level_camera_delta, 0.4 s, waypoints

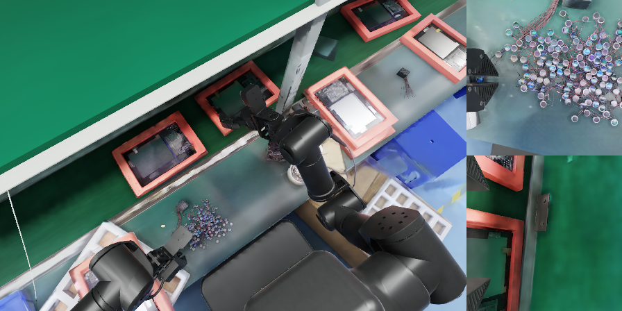R -10 787 453, -56 58 59, 73 0 68, 108. L -180 905 -60, 4 100 3, 74 -1 -68, 8. Camera 924, 0 95 32, 100 0 0

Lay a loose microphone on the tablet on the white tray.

L474430484501501501493
